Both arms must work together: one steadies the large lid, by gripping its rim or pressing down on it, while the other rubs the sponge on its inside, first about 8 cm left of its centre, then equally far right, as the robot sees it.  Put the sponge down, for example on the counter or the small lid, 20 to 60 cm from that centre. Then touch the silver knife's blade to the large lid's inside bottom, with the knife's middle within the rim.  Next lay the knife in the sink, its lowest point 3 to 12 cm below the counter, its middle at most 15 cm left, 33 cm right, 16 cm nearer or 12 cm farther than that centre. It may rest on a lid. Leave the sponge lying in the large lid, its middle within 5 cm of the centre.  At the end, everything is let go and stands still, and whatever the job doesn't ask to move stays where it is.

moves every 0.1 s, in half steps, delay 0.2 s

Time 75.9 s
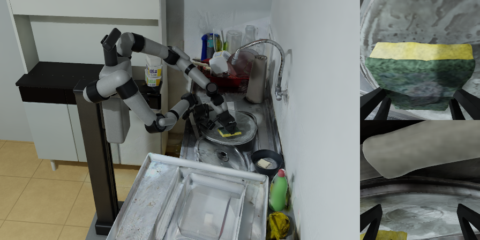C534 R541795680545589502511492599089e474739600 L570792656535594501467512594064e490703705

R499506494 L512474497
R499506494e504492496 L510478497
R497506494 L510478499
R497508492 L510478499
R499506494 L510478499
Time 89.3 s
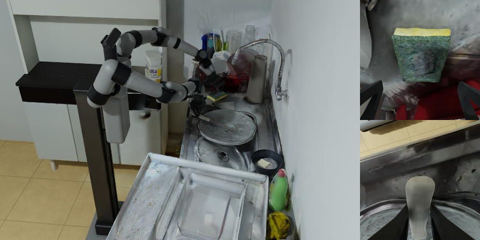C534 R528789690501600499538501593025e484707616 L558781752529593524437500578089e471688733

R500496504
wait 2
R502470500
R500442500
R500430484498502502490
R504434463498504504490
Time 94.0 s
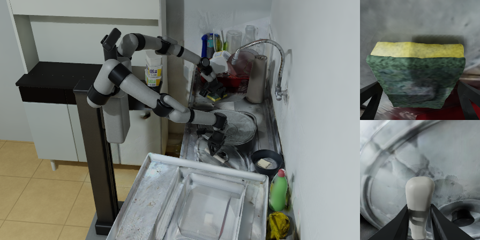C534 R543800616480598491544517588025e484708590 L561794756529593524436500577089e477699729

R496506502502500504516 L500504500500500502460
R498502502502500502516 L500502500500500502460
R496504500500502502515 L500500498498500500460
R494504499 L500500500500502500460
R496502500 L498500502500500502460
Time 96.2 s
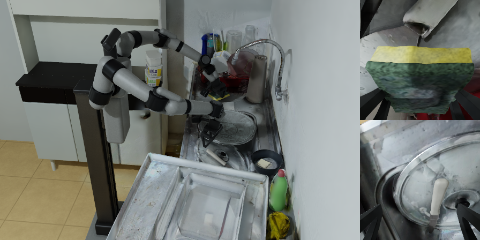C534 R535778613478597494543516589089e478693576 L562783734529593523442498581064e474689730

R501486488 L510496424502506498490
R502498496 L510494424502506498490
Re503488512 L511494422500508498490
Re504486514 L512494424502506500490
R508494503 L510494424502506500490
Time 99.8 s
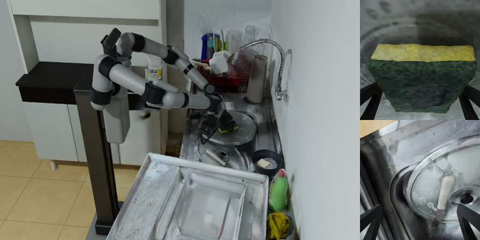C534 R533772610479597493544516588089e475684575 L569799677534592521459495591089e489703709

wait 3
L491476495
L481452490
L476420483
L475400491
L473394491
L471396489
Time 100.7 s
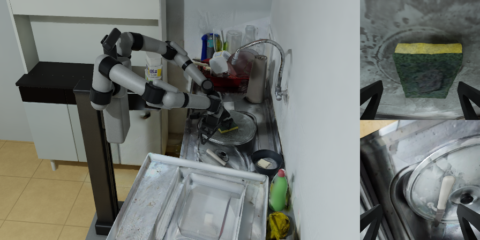C534 R533772610479597493544516588089e475684575 L564790672534592519460495592089e487698712

L483438496
L496478504
L497502510
L497504508
L497502508
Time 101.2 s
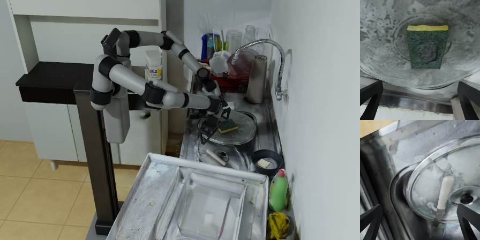C534 R533772610479597493544516588089e475684575 L560773669536591519461496592089e483687716

L496502504
hold
hold
hold
hold
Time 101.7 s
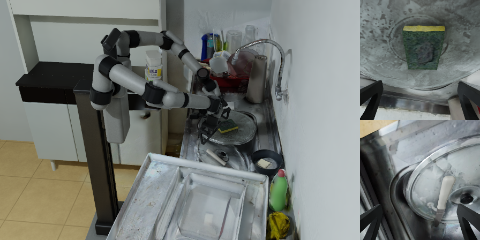C534 R533772610479597493544516588089e475684575 L559774671535592520459495591089e483687717

hold
hold
hold
hold
hold
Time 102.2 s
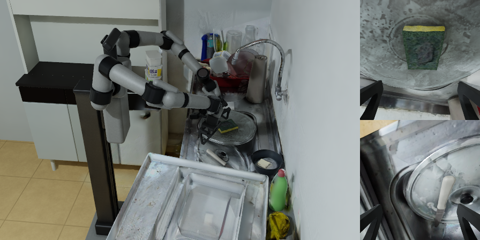C534 R533772610479597493544516588089e475684575 L559774671535592520459495591089e483687717

hold
hold
hold
hold
hold
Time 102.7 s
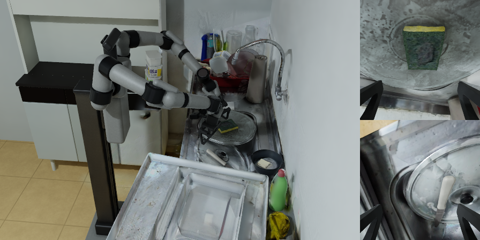C534 R533772610479597493544516588089e475684575 L559774671535592520459495591089e483687717

done
